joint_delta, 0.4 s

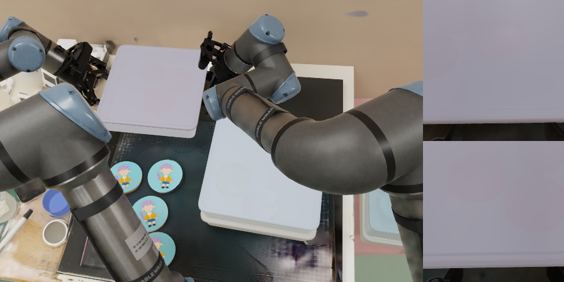R joints -61 -135 -80 -34 118 -52, 702 132 69, 5 57 -82, 100 -8 0, 87. L joints -56 -135 -67 -93 62 135, 688 405 75, -4 -60 -80, -100 8 -1, 87. Camera 13 -7 987, 49 10 -86, 6 -99 -8

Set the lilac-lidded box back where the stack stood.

R502482496525502501501 L499487489520499501499
